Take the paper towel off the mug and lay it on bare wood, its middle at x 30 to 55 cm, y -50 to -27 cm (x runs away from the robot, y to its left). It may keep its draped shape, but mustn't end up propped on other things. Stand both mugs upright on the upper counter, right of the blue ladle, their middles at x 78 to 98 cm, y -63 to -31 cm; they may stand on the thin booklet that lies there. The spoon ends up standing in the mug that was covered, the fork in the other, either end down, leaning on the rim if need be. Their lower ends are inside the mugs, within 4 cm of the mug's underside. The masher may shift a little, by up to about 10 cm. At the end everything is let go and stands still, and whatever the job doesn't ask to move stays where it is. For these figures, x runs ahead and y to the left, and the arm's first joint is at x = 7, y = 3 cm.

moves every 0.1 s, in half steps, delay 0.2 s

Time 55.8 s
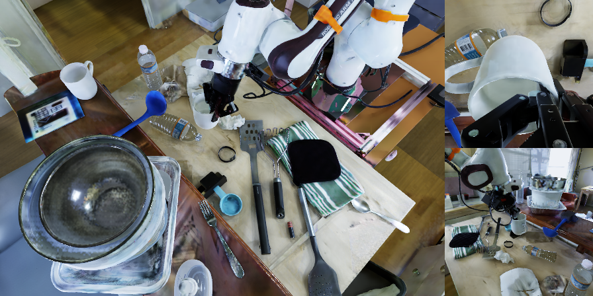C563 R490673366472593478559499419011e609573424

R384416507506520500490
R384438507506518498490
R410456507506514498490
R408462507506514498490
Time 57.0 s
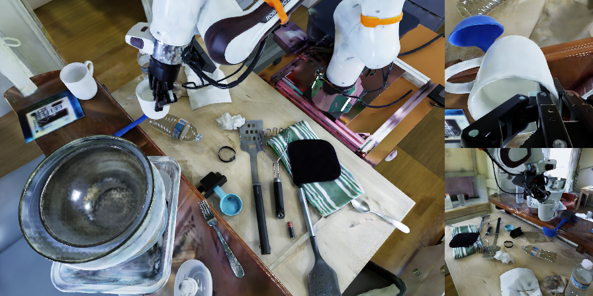C563 R455661363470594482546498411011e584578417

R398468515506516500490
R388466517506518502490
R406466519506514502490
R402466517506514502490
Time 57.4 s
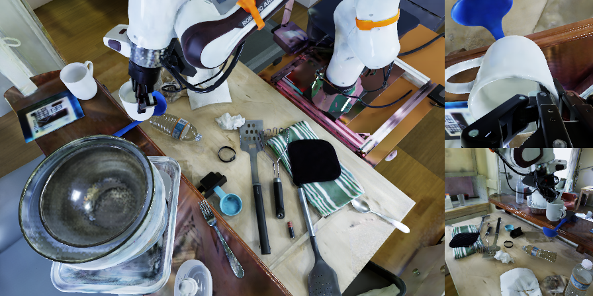C563 R442661362469594484541498409011e573583414

R398466517506516500490
R388462515506518502490
R404462517506516502490
R404480517506514502490
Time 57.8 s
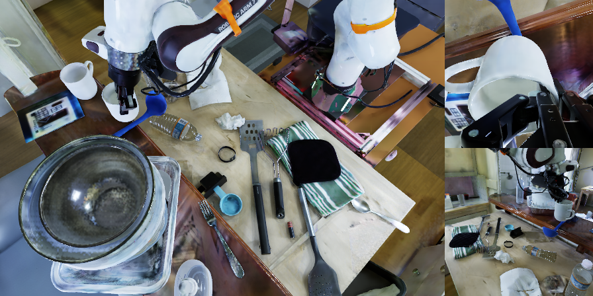C563 R432661361469594485538498407011e565589412

R404496515506514502490
R402504515506514502490
R418498517506514504490
R436502519508512504490
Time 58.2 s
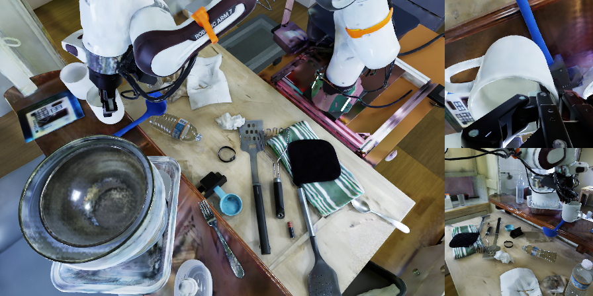C563 R421665361469594486534497406011e555597409

R454502521508510504490
R466500522508508504490
R470496522506508504490
R472490524506508506490
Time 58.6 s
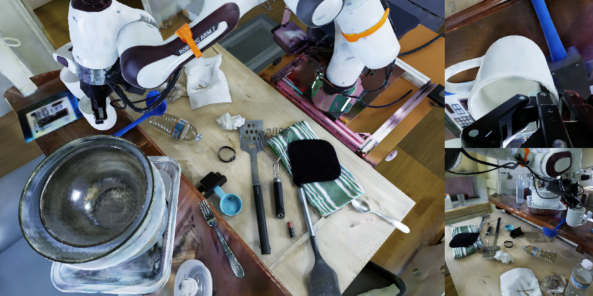C563 R415672360470594486533497406011e549604407

R472478524506508508490
R474474524506508508490
R476478524506508508490
R476484524506508506490
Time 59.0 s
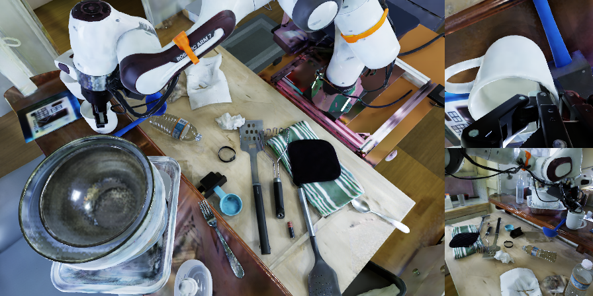C563 R415675360470595487533497406011e548606407

R476490524506508506490
R476496526506508506490
R476498526506506506490
R476498526506506506490
R478498526506506506490
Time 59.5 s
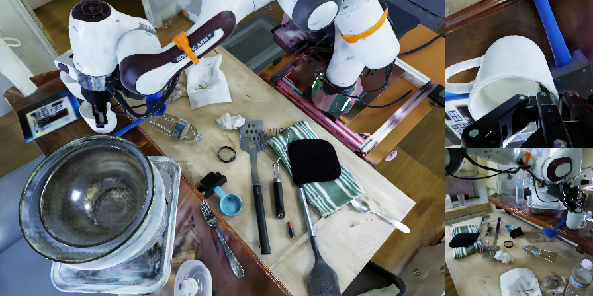C563 R414675360470594487533497405011e548606407

R478498526506506506490
R480498526506506504490
R482498526506506504490
R482498526506506504490
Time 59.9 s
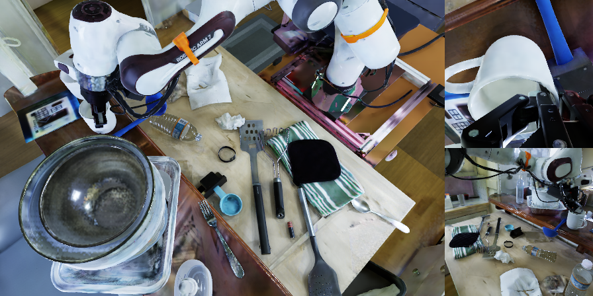C563 R414675360469594487533497405011e547606407

R482498526506506504490
R484498524506506504490
R488496520504506502490
R490496516504504502490
R492496514
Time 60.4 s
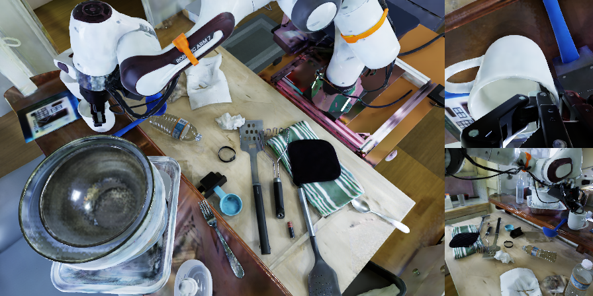C563 R413675361467594488531499405011e547607407

R494496512
R496496506
R498496502
R500496500
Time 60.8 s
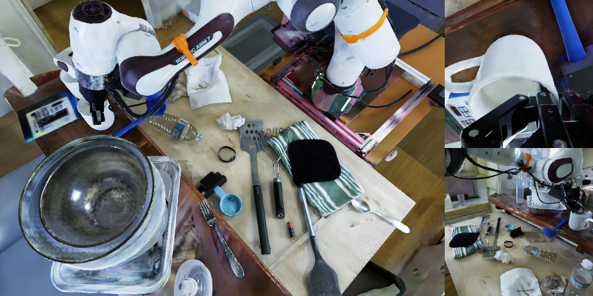C563 R412675363467594490530500405011e547607407

R502496498
R502496498
R502496498
R502496498
R502496498
R502496498
R502496498
R504496498
R504496498
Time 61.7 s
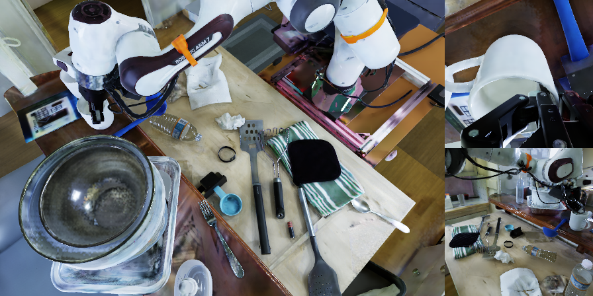C563 R411675363467594490530501405011e547607407

R504496498
R504496498500500498526
R502496500500500498526
R502496500500500500526
R500500500500500500516
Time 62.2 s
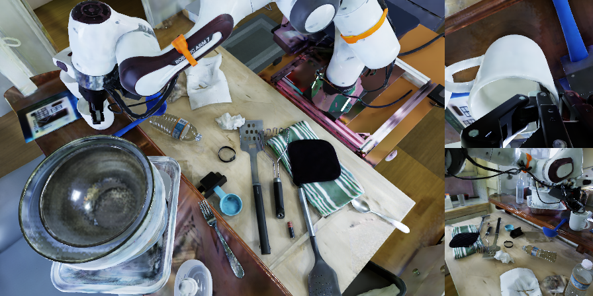C563 R411675363467594490530501405020e547607407

R502502502500500500507
hold
hold
hold
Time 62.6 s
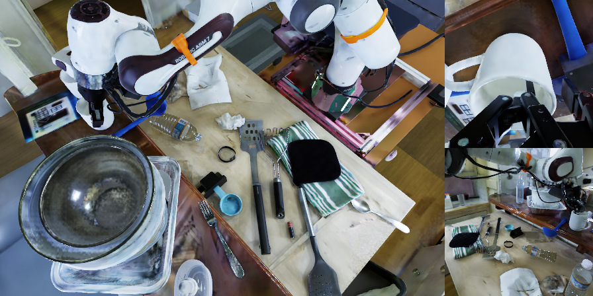C563 R411674363467594491530501405037e547607407

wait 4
R504482500
R506460500
R512422502
R520388502
R544390493502494498500
R568408485502490498500
R586432479504484498500
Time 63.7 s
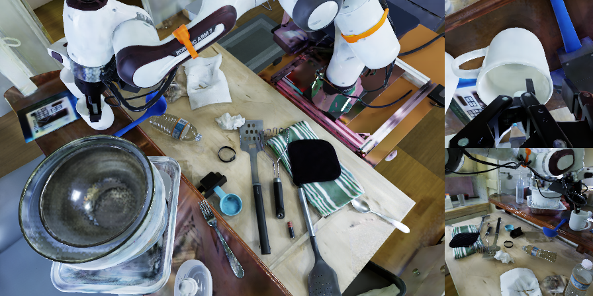C563 R413664363467594491530501405037e550604407

R600470475508478498500
R612496477510472496500
R616510479512468498500
R592512485508474500500
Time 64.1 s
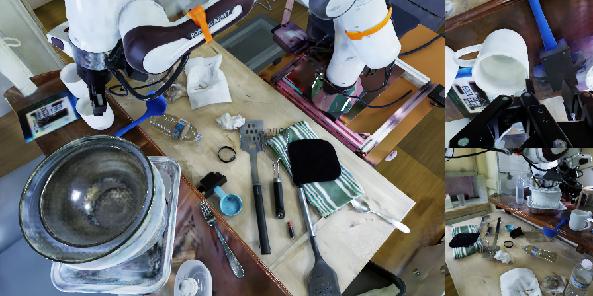C563 R424656359468594491536503407037e557596408

R592512487508472502500
R594512485508472502500
R604512483510468502500
R588508485508474502500
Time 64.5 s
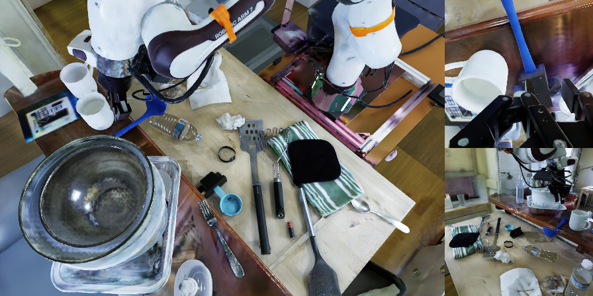C563 R437659356472595491548506412037e566588409

R590508483508472504500
R592508483508470504500
R600512479508468504500
R584508483506474504500
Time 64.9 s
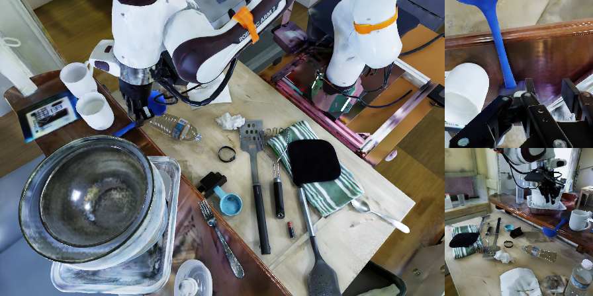C563 R447661353473596492556509418037e572584410

R586508483506472504500
R590508483508470504500
R598510481508468504500
R582506483506474504500
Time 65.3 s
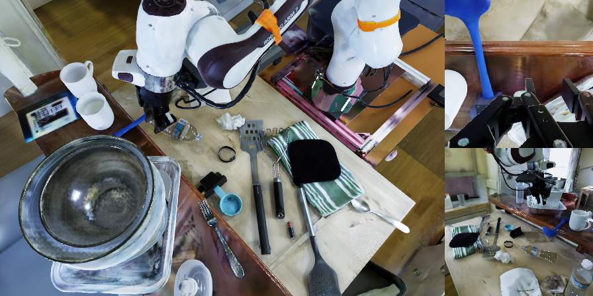C563 R461663349475597492566511426037e580580412

R584506483506474504500
R586508483508472504500
R594512481508468504500
R578508483506472504500
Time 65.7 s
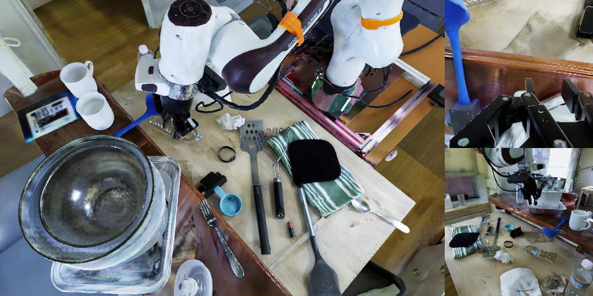C563 R472665346477597493574513434037e587577413

R582508483506472506500
R584508483506470506500
R594512479508468504500
R578508483506474504500
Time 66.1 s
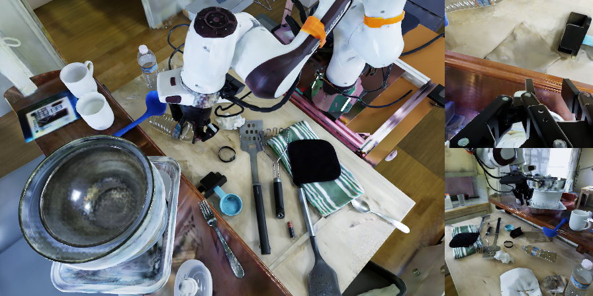C563 R484667343478597494581515443037e593576414

R580508483506472504500
R582508483506470504500
R592512481508468504500
R576508485506474504500
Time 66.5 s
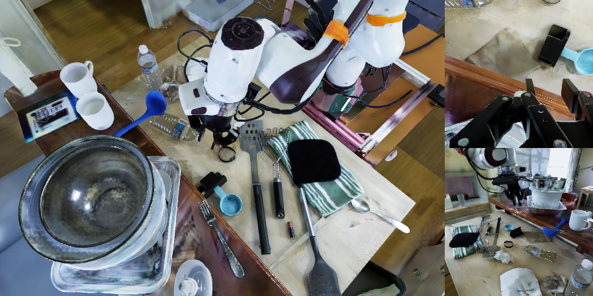C563 R496669340479598495587516453037e599574416

R580508483506472506505
R582508483506472504505
R590512481508468504500
R574510485506474504500
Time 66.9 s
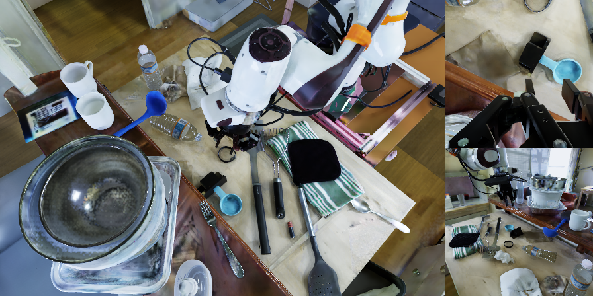C563 R507671336480598497591517463042e604574417

R578510485506472504500
R580510485506470504500
R590512483508468504500
R574508485506474504500
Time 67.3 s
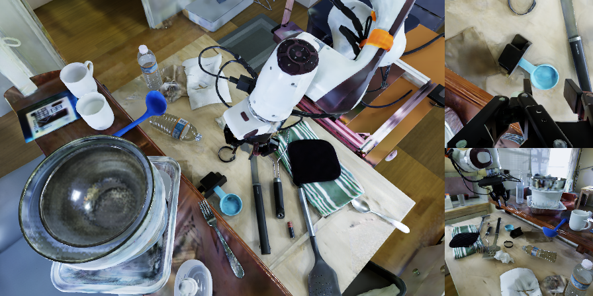C563 R519674333480598498595518475042e608573419

R578508485506474502500
R580510487506472502500
R588512485508468502500
R576510489508474502500
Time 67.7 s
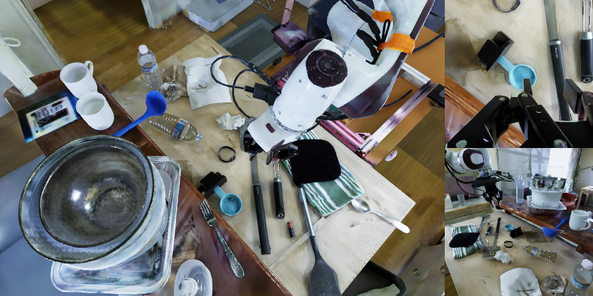C563 R530676329480598499597519486042e612573420

R580510487508474500500
R582510489508472500500
R592512485510470500500
R576510491508474500500
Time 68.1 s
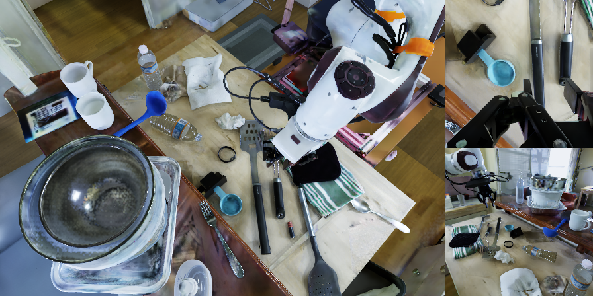C563 R539677326480598500598520496042e614573421

R580510489508474500500
R582510489508472500500
R592512487510470498500
R576510491508474498500
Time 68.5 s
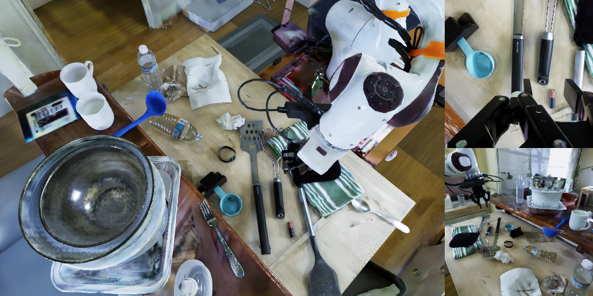C563 R551679323480598501598520508042e616573421

R578510489508474498500
R582512489508474498500
R592514485510470498500
R578512489508476498500
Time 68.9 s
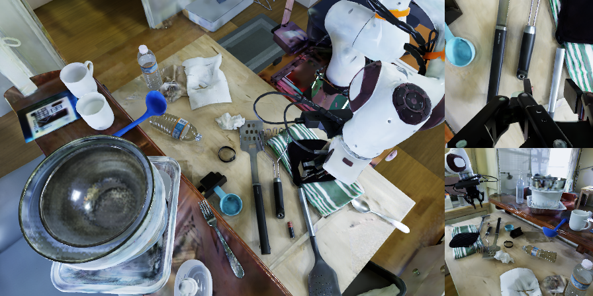C563 R564682320480598503596519521042e618573421

R580514487510474498500
R582516485510474496500
R590520481510470496500
R576518481510476496500
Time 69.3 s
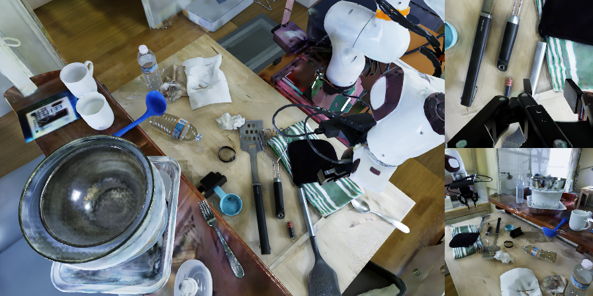C563 R575683318479598504593518532042e619573421

R576520479510474496500
R578522477510474496500
R588526471512470496500
R572520473510476496500
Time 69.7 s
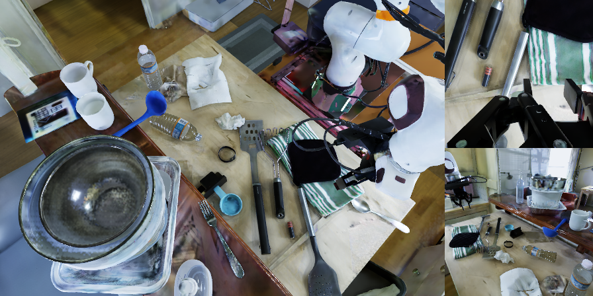C563 R587687315480598505589516542042e619573419

R572524471512474496500
R572528471512474498500
R582534469512470498500
R570530473510476498500
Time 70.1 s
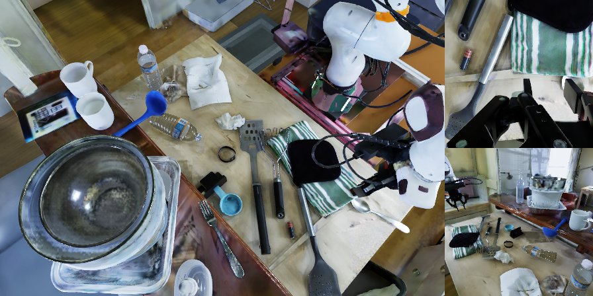C563 R596690313480598507585514552042e617574416

R572534471510476496505
R574538471510478498505
R582544467512476498500
R570538471510480498500
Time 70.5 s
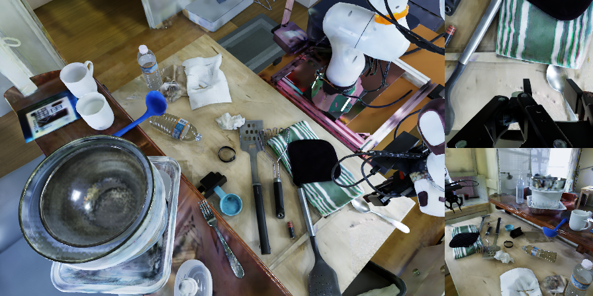C563 R606694310479597508577511562047e614574410

R572542471510480496500
R572546471510478496500
R580552469512476498500
R570544473510480498500
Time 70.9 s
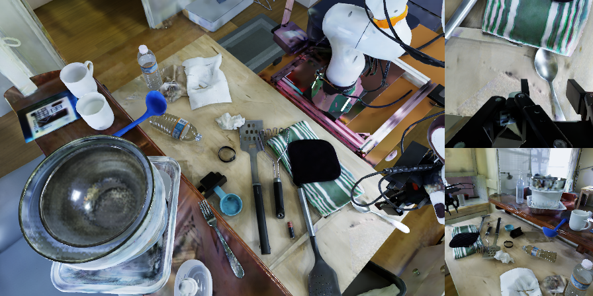C563 R615701307478597510570508571047e611576402

R570548473510480498500
R564546475510482496500
R560546475510482498500
R556540477508484498500
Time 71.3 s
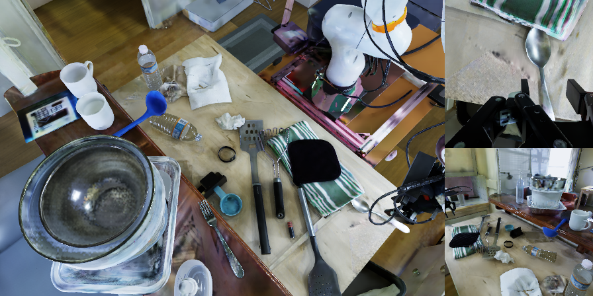C563 R624708305477597511562505578047e607580394

R546532479506488498500
R538526482506490498500
R530520484506492498500
R528516486504492500500
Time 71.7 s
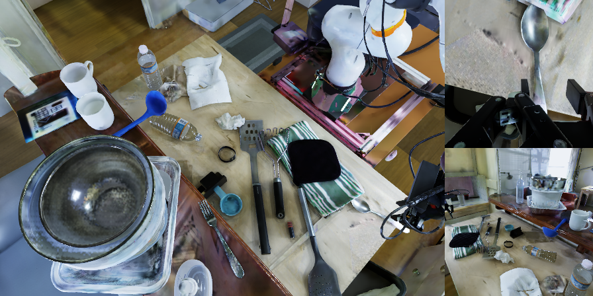C563 R631713303478597513556502583047e605583387

R526514486504492500500
R524512488504492500500
R524512488502494500500
R522512488502494500500
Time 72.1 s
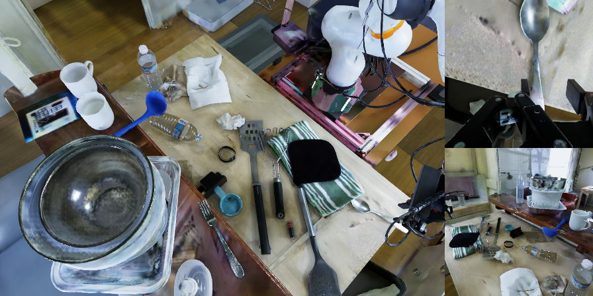C563 R633716302478597513553501585047e604585383

R520510488
R516506490
R512502490
R510500490
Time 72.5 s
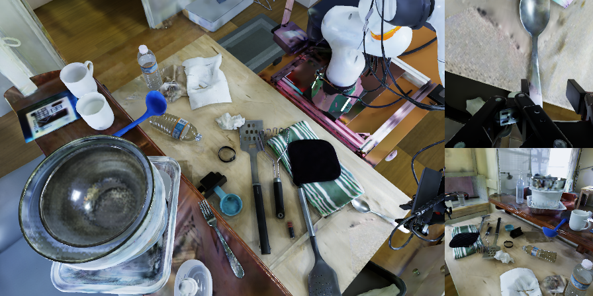C563 R635718302478597514552500586047e604587381

R508498492
R508498492
R508498494
R506500496
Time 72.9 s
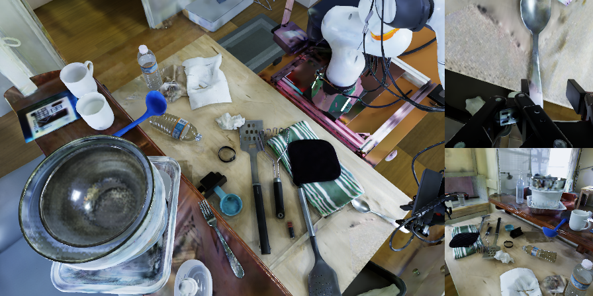C563 R636717301478596514551500586047e604587380

R504500498
hold
hold
hold
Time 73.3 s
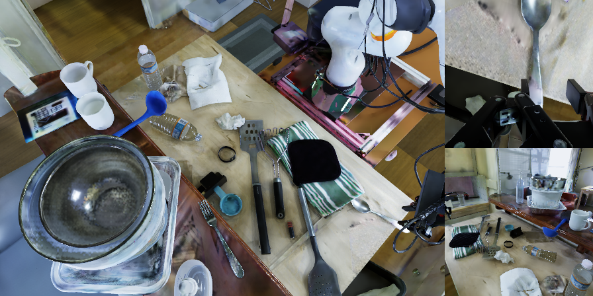C563 R636717301477596514551500586047e604587380

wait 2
R490510502498498498500
R482522504496498494500
R476538508496498490500
R474550510494496488500
R476548512494496488500
R482544512494494490493
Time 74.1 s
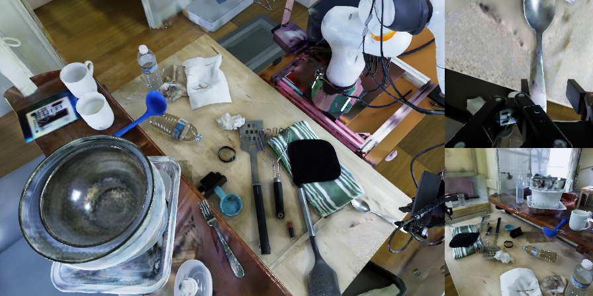C563 R634721301479597513552500585047e603588379

R488536510496494492493
R492530508496494492494
R494524508496496494500
R496524506496496494500
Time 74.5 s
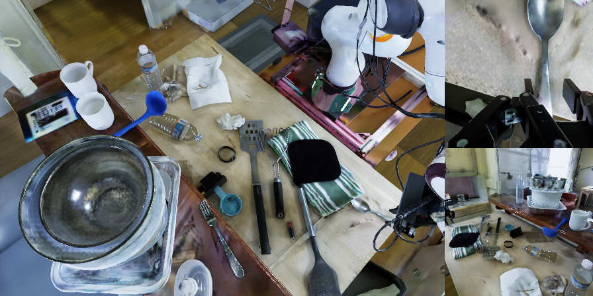C563 R631726302480597512551500586040e602589378

R496524506496496494500
R498522506496498494500
R498518506496498494495
R500514506496498494495
